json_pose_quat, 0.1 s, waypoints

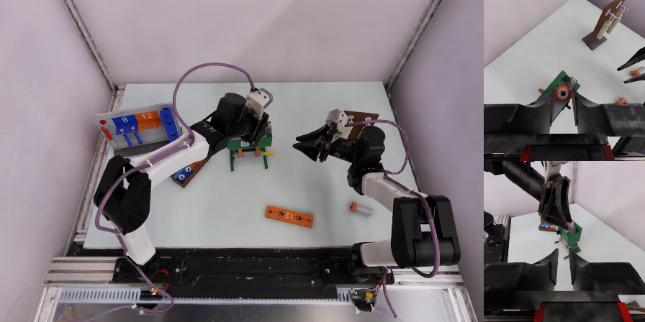R 324 -137 221, 41 91 0, 91 -41 0, 22. L 389 -23 201, 61 -62 -49, -72 -70 0, 34. Camera -179 16 960, 51 2 -86, 1 -100 -1
{"right": {"position": [0.324, -0.137, 0.221], "rotation": [0.385, -0.595, -0.385, -0.592], "gripper": 0.022}, "left": {"position": [0.389, -0.023, 0.201], "rotation": [0.196, 0.795, -0.335, 0.466], "gripper": 0.034}}

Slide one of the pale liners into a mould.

{"right": {"position": [0.324, -0.142, 0.216], "rotation": [0.365, -0.615, -0.376, -0.589], "gripper": 0.056}, "left": {"position": [0.389, -0.023, 0.202], "rotation": [0.191, 0.795, -0.341, 0.464], "gripper": 0.045}}
